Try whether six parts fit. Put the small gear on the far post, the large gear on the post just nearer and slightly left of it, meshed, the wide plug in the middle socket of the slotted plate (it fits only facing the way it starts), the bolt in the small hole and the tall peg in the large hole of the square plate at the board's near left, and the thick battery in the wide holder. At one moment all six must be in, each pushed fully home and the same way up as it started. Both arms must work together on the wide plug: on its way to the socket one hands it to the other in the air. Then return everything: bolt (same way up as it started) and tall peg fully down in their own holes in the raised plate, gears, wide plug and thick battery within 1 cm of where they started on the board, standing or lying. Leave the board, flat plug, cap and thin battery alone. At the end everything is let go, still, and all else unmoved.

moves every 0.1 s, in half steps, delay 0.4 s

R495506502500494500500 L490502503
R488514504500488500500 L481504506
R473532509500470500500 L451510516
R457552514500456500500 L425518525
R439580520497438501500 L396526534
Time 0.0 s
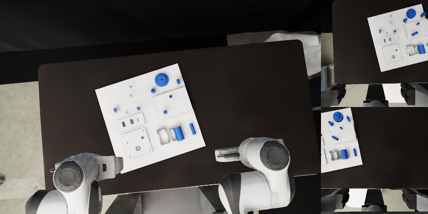C584 R568748236502600499599498511078e579661122 L445746226499600501600501506079e454661111

R428600522496424500500 L380534543
R422612527494416500500 L390536543495504502500
R419616530494414500500 L406534542493504502500
R421616530494412498500 L432528534492504504500
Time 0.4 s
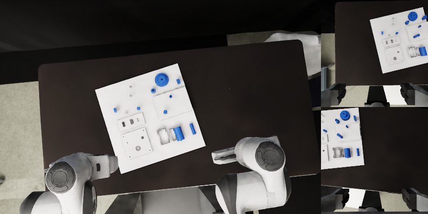C584 R564750237502600501597498525078e580660124 L439746228499600503600500508078e454660112

R422616533494412498500 L451522529492504504500
R424612534494412498500 L464518523494506504500
R424610538494412498500 L472514517496506505500
R423608542496412499500 L477512511497506503500
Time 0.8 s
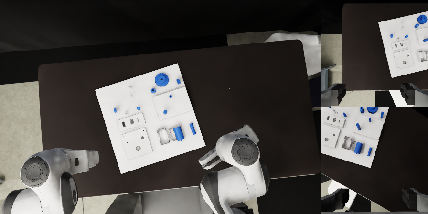C584 R552763240501600502578498562078e580656138 L424749232500600504600499508078e452658120

R420610543496412499500 L482510508497504503500
R423608540496412499500 L485510505497504503500
R426606539496412499500 L487510506497504503500
R439590533496414499500 L487510506497504503500
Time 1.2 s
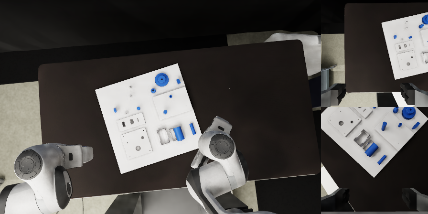C584 R540778243500600502543499590078e575655156 L420751234500600503600500508078e451656125

R450574526496418499500 L487510506497504503500
R453568523496440499500 L489510507497504503500
R454566521498462499500 L492508505
R461562520500480500500 L494504504
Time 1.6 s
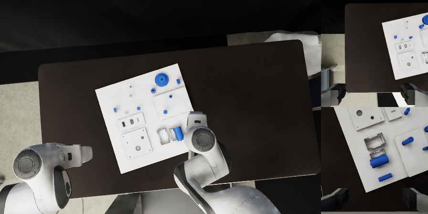C584 R529791247500600501499499600078e566657173 L419751234500600503600500508078e451656126

R468560516500488500500
R479550511498492499500
R486542510498494499500 L501496498
R491528507 L501498496
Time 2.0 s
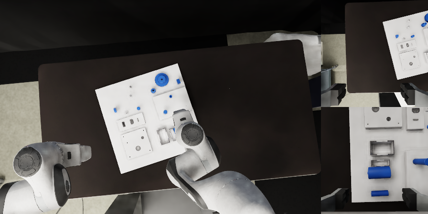C584 R523799250500600500471500596078e560662184 L418752235499600501600501507078e451656128

R493520508 L501498496
R494516504 L501498496
R494514504 L501498496
R497514503 L503498497
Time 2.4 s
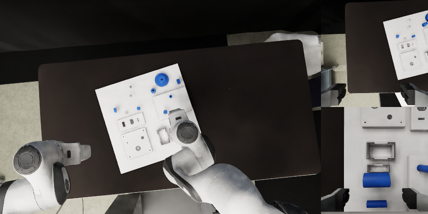C584 R520805251500600500469500595078e557665189 L418752236498600501600502506078e451656129

R497514503 L503498497
R497514503 L503498497
R497512503 L503498497
R499508504 L503498497
L503498497
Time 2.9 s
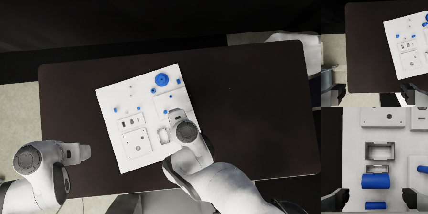C584 R519805251500600500468500595078e556665190 L418752236498600501600502506078e451656129

L503498497
R502496501 L503498497
R503494499 L503498497
R503496499 L503498497
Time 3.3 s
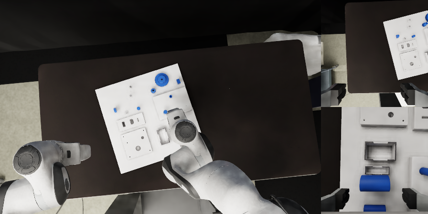C584 R519807251500600500467500594078e556666191 L418752236498600501600502506078e451656129

R503496499 L503498497
R503496499 L503500497
R503496499 L503500497
R503496499 L504502495
R503496499 L501502496
R503496499 L501502496
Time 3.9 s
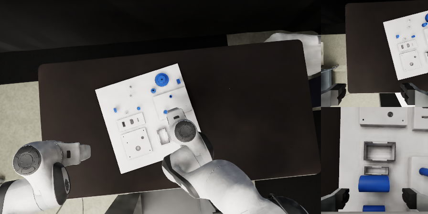C584 R519807252500600500467500594078e555667192 L418752236498600501600502506078e451656129

R503496499
R503496499
R501496498
R501496498
R501496498
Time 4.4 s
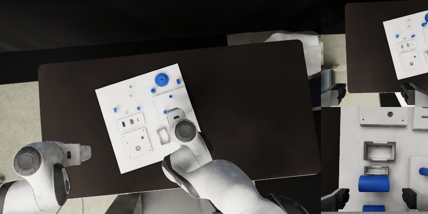C584 R519807252500600500467500594078e555667192 L418752235498600501600501506078e451656128

R500508496
R498522493500502500500
R499534491
R498546493
R498548493
R498548495
R497540497
R496530500
R495524502
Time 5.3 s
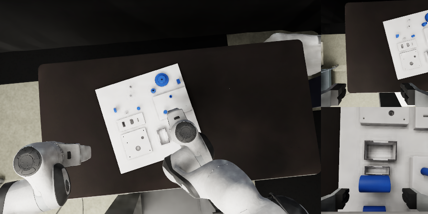C584 R519809251500600500466500594078e555667193 L418752235499600501600501506078e451656128

R495520502
R495520502
R495520502
R495518502
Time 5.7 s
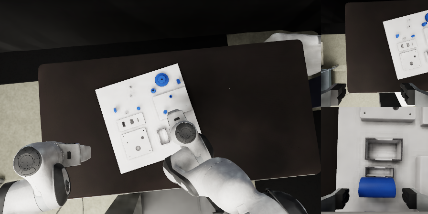C584 R519812250500600500466500594078e554669195 L418752235499600501600501506078e451656128

R497516503
R496510505
R496504505
R497498503
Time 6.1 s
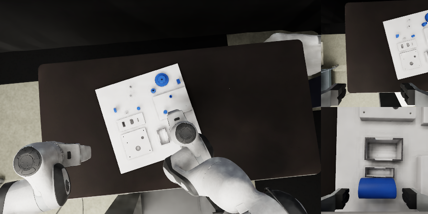C584 R519812250499600500467500594078e554669195 L418752235499600501600501506078e451656128

R499496502
R500496500
R503496499
R503496499
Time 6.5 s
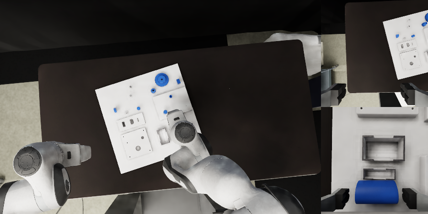C584 R519815251500600499468500595078e553671197 L418752235499600501600501506078e451656128

R503496499
R503496499
R503496499
R503496499
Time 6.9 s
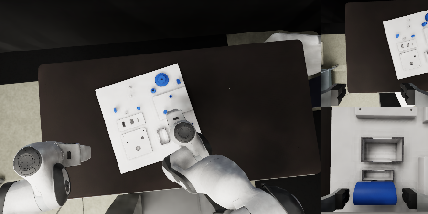C584 R518815251499600500468500595078e553671197 L418752235499600501600501506078e451656128

R501496498
R501496498
R501496498
R501496498
R501496498
R501496498
R501496498500500500471
R501496498500500500471
R501496496500500500487
R501498496500500500493
R501500496500500500493
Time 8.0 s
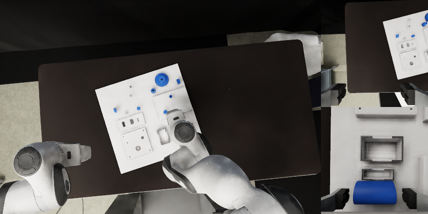C584 R519815251500600500468500595070e553671197 L418752235499600501600501506078e451656128

R501500496500500500493
R501488496
R501476496
R501452496
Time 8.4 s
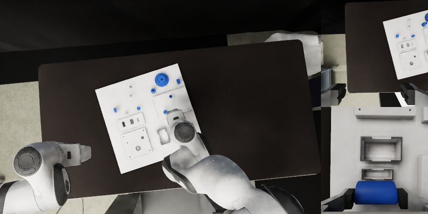C584 R518814251500600500468500595057e553670196 L418752235499600501600501506078e451656128

R501434496
R469426480
R435426463502502501490
R416458456499504502490
R410492456
R436522472
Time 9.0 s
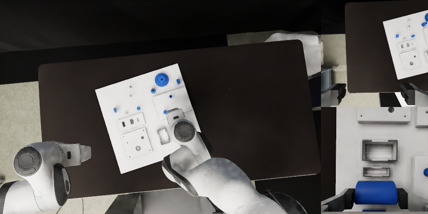C584 R519810252500600500468500595057e554668194 L418752235499600501600501506078e451656128

R462542494
R481546510
R486546520
R485538522
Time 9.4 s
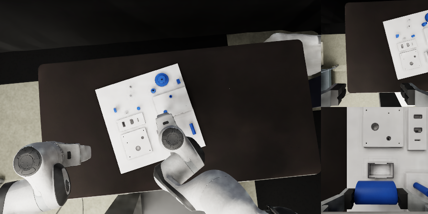C584 R508801246500600500469500595057e555664186 L418752235499600501600501506078e451656128

R485532522
R487526523
R488522521
R488522521
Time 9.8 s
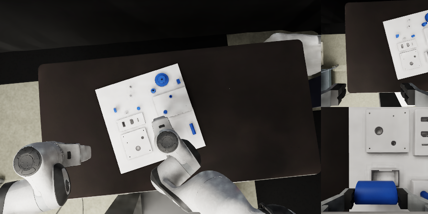C584 R505804243501600499469501595057e553665187 L418752235499600501600501506078e451656128

R489522519
R491522518
R495518513
R499510508
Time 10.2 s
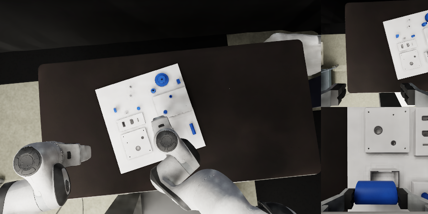C584 R505804243501600499469502595057e552666188 L418752235498600501600501506078e451656128

R499502504
R500496500
R499492497
R500492496
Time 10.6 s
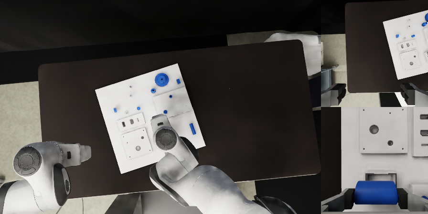C584 R503807246500600499469500595057e550668190 L418752235499600501600501506078e451656128

R500492494
R500492494
R502492494
R503492497
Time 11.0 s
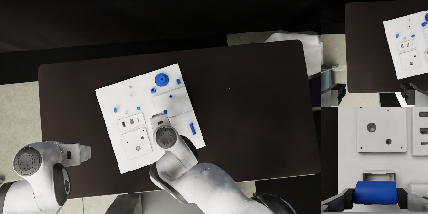C584 R503808247500600499470500595057e550668192 L418752235499600501600501506078e451656128

R503492497
R503494497
R504494495
R504496495
R505498493
R505500493
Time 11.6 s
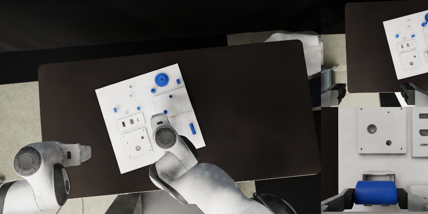C584 R503808247499600500470500595057e550668192 L418752235498600501600501506078e451656128

R504500495
hold
hold
hold
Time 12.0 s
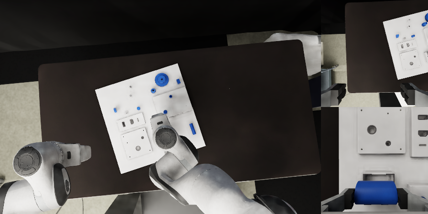C584 R503807246499600500469500595057e550668191 L418752235499600501600501506078e451656128

hold
R497504503
R493508506
R493508506
R493510508
R493510508
R493510508
R492510510
R492512510
R492512510
R492512510
R493514508
R493512506
R496510505
R497506503
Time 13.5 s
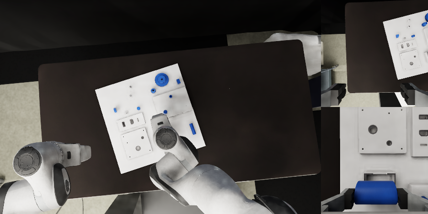C584 R503807246499600500469500595057e550668191 L418752235498600501600501506078e451656128

hold
R499498502
hold
R500498500
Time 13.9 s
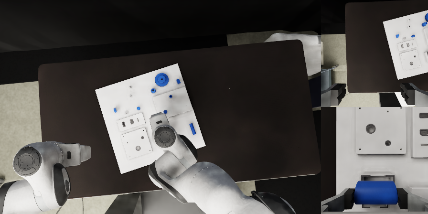C584 R502809247500600499469501595057e549669193 L418752235498600501600501506078e451656128

hold
R500500500
hold
R499502502
hold
R499502504
R499504504
R499504504
R499506504
R499506504
R499508504
R499510504
R499510504
R499512504
R499512504
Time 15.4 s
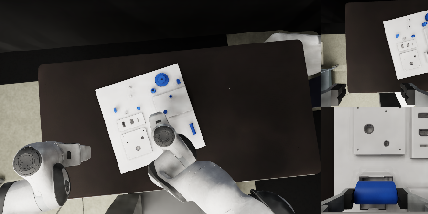C584 R502809248499600499469500595057e549670193 L418752235498600501600501506078e451656128

R497512503
R497512503
R496512505
R496512505
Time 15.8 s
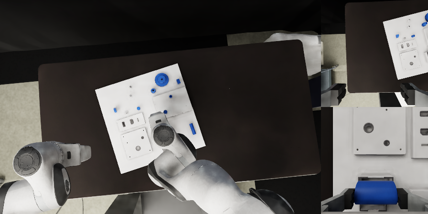C584 R502810248500600499469501595057e548670194 L418752235498600501600501506078e451656128

R496512505
R497514503
R499514504
R499514504
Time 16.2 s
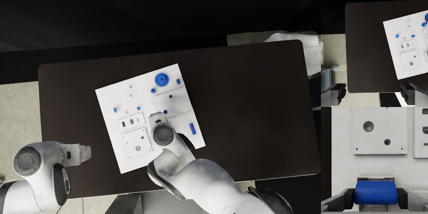C584 R502811248500600498469502595057e548671195 L418752235498600501600501506078e451656128

R499514502
R497514501
R497514501
R497512501
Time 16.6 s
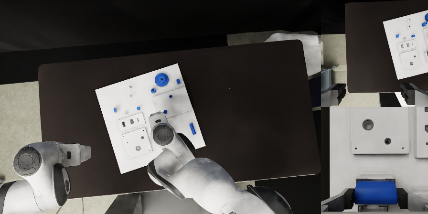C584 R502813248500600498469502595057e547672196 L418752235498600501600501506078e451656128

R497510501
R497506501
R497506501
R497504501
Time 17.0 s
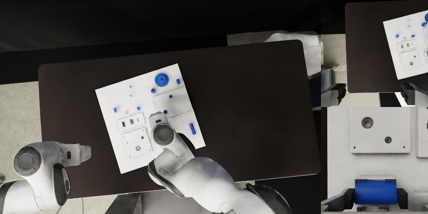C584 R502814248500600498469502595057e547672196 L418752235498600501600501506078e451656128

hold
hold
hold
hold
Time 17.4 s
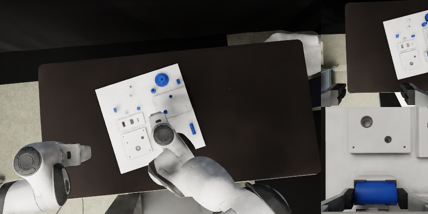C584 R502814248500600499469501595057e547673197 L418752235498600501600501506078e451656128

hold
R501500498
R501498498
R501498498502500501521
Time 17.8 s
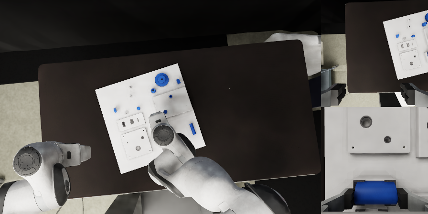C584 R502814248500600499469501595057e546673197 L418752235498600501600501506078e451656128

R501498498502500501521
R501498498502500501517
R501496496
R503494497
R503494497
R503494497
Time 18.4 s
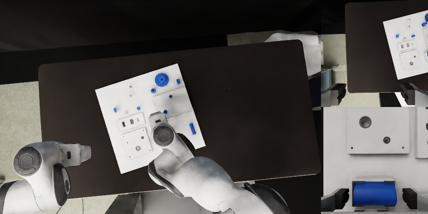C584 R501815249499600500469500595079e546673197 L418752235498600501600501506078e451656128

R503494497
R503482497
R503470497
R503456497
R504442495
R507420492
R508404490
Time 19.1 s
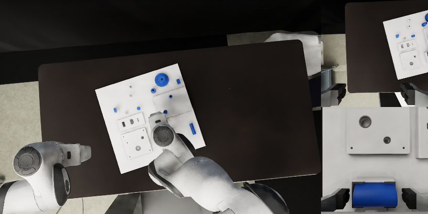C584 R501815249499600500469499595077e546673197 L418752235498600501600501506078e451656128

R508404495496508499464
R510410502496516499464
R512436509496540500480
R512460515495562502500
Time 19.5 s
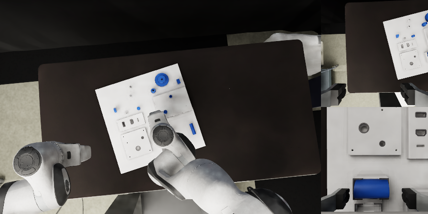C584 R501809250499600502469498595077e548670194 L418752235498600501600501506078e451656128

R512480526495578502507
R510492536493584502500
R505494544492586504500
R499496549492586504500
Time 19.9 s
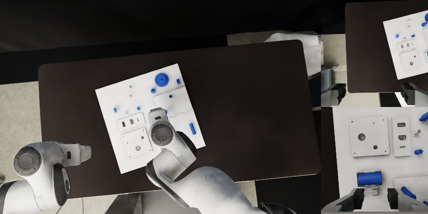C584 R501798252500600503480497598039e552665187 L418752235498600501600501506078e451656128

R494502551492586504500
R489506552493588502500
R489510552493588502500
R489510552492588504500
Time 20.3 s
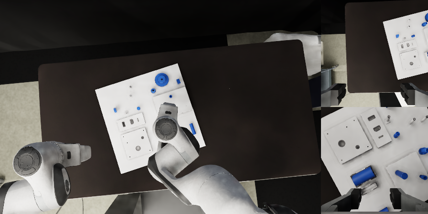C584 R504796257500600503523497597042e553665187 L418752235498600501600501506078e451656128

R488512549492586504500
R489512547492584504500
R488514538492574504500
R487516529492564504500
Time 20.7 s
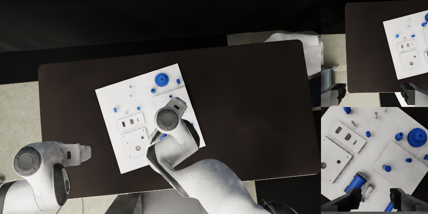C584 R505795263501600503559497581042e552666189 L418752235498600501600501506078e451656128

R487528525493544502500
R487540525493528502500
R487554519493516502500
R486564516494508504500
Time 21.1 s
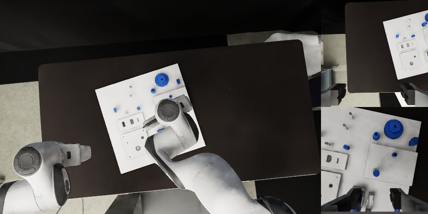C584 R506796270501600503589498545042e549669192 L418752235498600501600501506078e451656128

R486570514496506505500
R485572512496504505500
R486564510496502505500
R484556509496502505500
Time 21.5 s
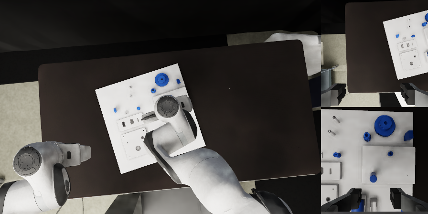C584 R506800272502600502595498532042e547672195 L418752235498600501600501506078e451656128

R482542508498502506500
R482532508497502508500
R482520508497502508500
R482512508495502507500
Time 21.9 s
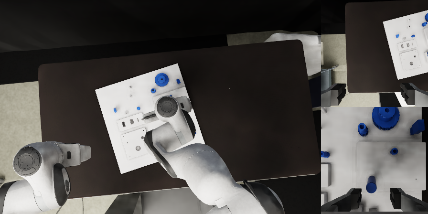C584 R507809273503600501595497531042e543676199 L418752235498600501600501506078e451656128

R482508508495502507500
R483508506495502507500
R483508505495502507500
R485508505495502507500
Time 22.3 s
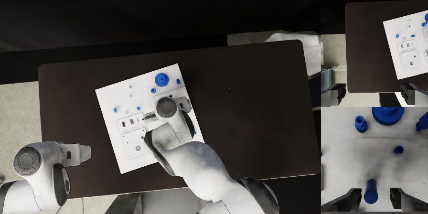C584 R507813273503600502595497531042e541679201 L418752235498600501600501506078e451656128

R488508504496500505500
R493506506
R500504504
hold
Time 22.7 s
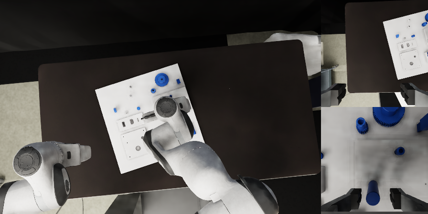C584 R505813273502600502595498530042e541679201 L418752235498600501600501506078e451656128

hold
R501496496
R500496496
R500496496
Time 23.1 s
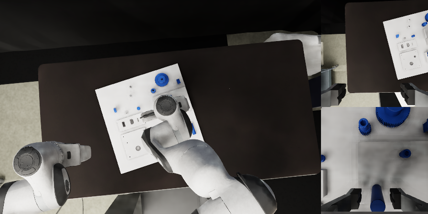C584 R504814274500600501595500530042e541680202 L418752235498600501600501506078e451656128

R499496497
R501496498
R501496498
R501496498
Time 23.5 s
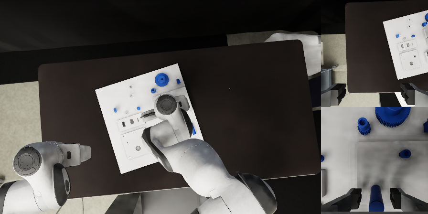C584 R504814274500600500595500530042e541680202 L418752235498600501600501506078e451656128

R501496498
R501496498
R501496498
R501496498
R501496498
R501496498
R501496498
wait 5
R501502496500500500467
R501502496500500500467
R501502496500500500483
R501500498500500500494
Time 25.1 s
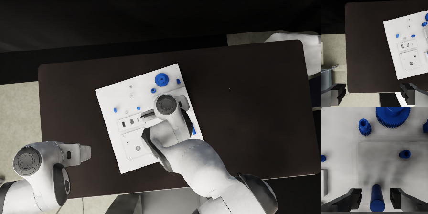C584 R504814274500600500595500530042e541680202 L418752235498600501600501506078e451656128

R501500498500500500494
R501500498500500500494
R502492494500500500504
R503484492
